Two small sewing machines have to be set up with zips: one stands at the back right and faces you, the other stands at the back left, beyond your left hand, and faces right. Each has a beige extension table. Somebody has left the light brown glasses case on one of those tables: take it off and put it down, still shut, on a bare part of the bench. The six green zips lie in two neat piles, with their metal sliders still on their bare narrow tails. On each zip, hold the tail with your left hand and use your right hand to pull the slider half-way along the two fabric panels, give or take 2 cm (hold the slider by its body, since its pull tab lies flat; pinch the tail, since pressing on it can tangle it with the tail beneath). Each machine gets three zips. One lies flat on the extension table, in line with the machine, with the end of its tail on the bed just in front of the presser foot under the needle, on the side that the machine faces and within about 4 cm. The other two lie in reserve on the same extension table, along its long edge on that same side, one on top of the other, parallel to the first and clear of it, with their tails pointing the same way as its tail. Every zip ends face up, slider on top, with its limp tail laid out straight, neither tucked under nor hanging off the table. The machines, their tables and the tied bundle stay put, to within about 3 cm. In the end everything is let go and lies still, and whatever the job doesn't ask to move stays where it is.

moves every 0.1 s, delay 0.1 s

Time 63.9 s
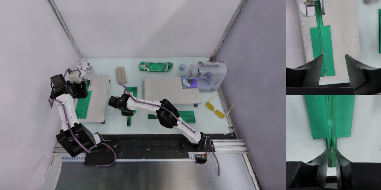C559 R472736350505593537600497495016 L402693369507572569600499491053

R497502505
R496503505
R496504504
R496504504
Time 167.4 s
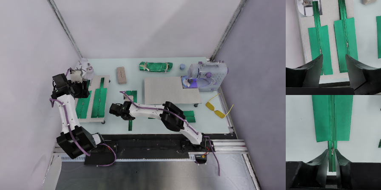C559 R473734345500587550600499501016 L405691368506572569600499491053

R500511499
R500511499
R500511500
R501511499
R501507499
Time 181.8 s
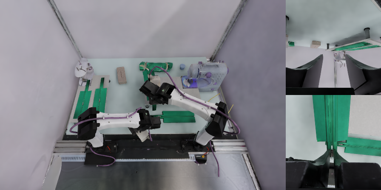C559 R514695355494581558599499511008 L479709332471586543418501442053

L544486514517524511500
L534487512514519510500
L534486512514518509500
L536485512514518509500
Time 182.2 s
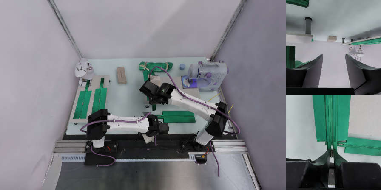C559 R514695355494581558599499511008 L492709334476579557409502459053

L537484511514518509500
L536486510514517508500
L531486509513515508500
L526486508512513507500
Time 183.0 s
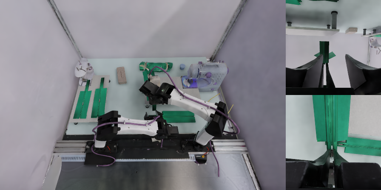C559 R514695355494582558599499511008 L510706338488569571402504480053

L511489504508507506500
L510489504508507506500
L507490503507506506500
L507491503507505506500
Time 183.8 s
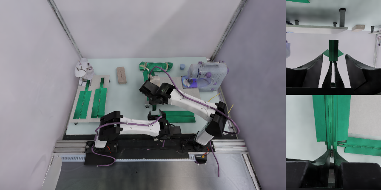C559 R514695355495582558599499511008 L515705339492566574401503486053

L500491502506503506500
L500491502506502505500
L499492502506502505500
L498493502505502505500
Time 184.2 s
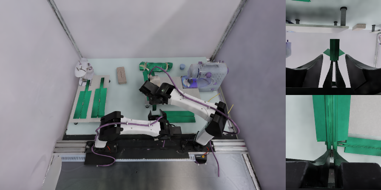C559 R514695355495582558599499511008 L516705339492565576401503487053

L497495501503502505500
L497497501502501504500
L497498500
hold
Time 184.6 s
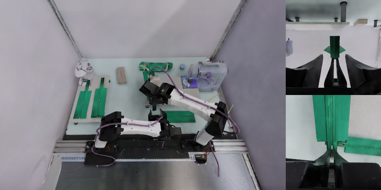C559 R514695355495582558599499511008 L516703339491562578401500489053

hold
hold
hold
hold
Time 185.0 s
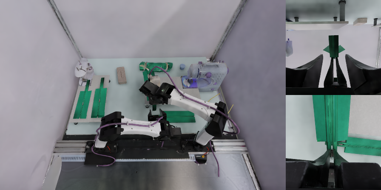C559 R514695355495582558599499511008 L515703339490561578401499489053

L500503503
L500505506
L500508511
L499510515499499498500
L497511516
L496512516
L496510513
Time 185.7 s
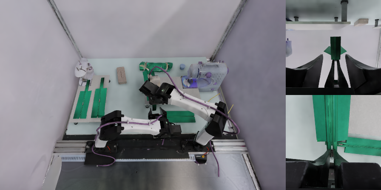C559 R514695355495582558599499511008 L516704343491562578401500488053

L496509512
L496508510
L495507510
L495505510
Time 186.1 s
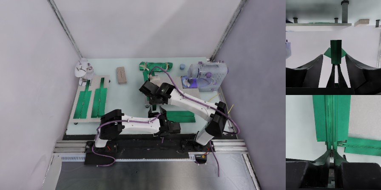C559 R514695355495582558599499511008 L516705345491562578401500488053

L495505509
L495504508
L495503506
L495503504
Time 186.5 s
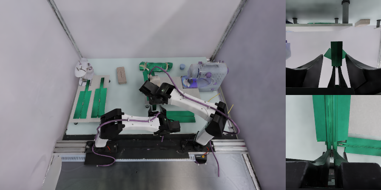C559 R514695355495582558599499511008 L516706347491562578401500489053

L494503504
L494503503
L495502503
L497498502
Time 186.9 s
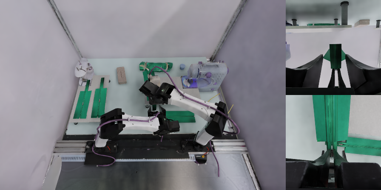C559 R514695355495582558599499511008 L515707348490562578401498488053

L500496500500500497500
L500496499
hold
hold
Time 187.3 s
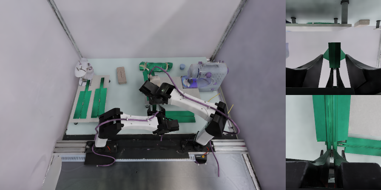C559 R514695355495582558599499511008 L514706348491562578401501488053

L500503499
L500503499
L500503499499500501460
L500503499499500501460
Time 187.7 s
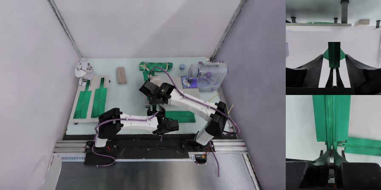C559 R514695355495582558599499511008 L514706348491562578401501488048

L500503499499500501470
L500503499499500500489
L500503499499500500489
L500503499500500500489
R499499507 L500503499
R498498514 L500503499
R496497526 L500503499
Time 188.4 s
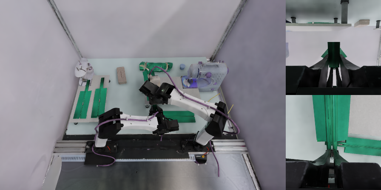C559 R514695355495582557599498511008 L514706348491562578401501488024

R495495537 L500502499
R494494544
R493494545
R493492549504499502500 L500502498
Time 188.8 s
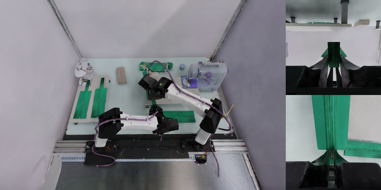C559 R512695362496584554599498511008 L514706349491562578401501487025

R495490556506500502500 L502501495
R496488563509501502500 L503501493
R496485568513502503500 L504501490
R497483570516503503500 L505502488499503501490
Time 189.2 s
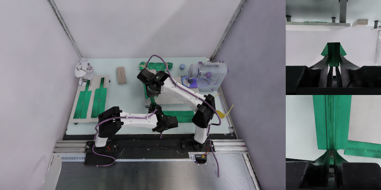C559 R511697366495590544599498515008 L512706352489561578401502484025

R498482571518504504500 L506502486499504501490
R498483556515503503500 L504502489499503501490
R495485541512500502500 L500502495
R492488530510499502500 L498502500
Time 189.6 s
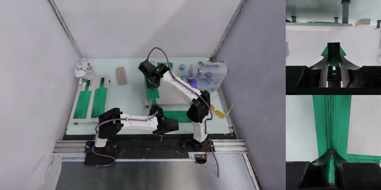C559 R512694381497586551599498510008 L515706348492561579401502488025

R492491524507498502500 L498502502
R494494520505498502500 L498502502
R494495519504498502500 L499501502
R495496516503498502500
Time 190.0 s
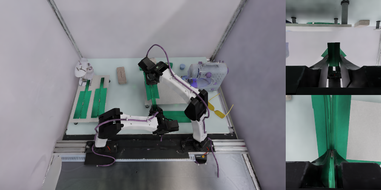C559 R511693386497583555599498510008 L514707348492562578401501488025

R495496513503498502500
R496497511502498502500
R496498508502498502500
R496498508
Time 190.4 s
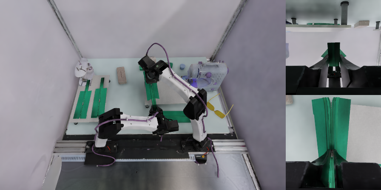C559 R510692389496583556600498510008 L514707348491562578401501488025

R496499506
R496499506
R496499506
R496499506
R496499506
R496499504
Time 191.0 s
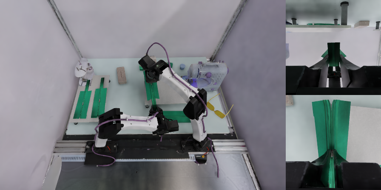C559 R510692390496582557600498510008 L514707347491562578401501488025

R496500502
R496500501 L500498501
R496501499 L500498501
R497501499 L500498501
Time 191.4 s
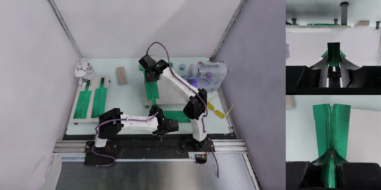C559 R510691391495581558599499510008 L514707347491562578401501488025

R497501498 L500498501
R498501498 L500498501
R498501498 L500498501
L500498501
L500498501500500500530
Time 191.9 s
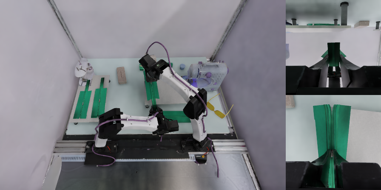C559 R510692391495581558599499511008 L514707348491562578401501488025

L500498501500500500530
L500498501500499500526
R504502498
R505502498499502498500
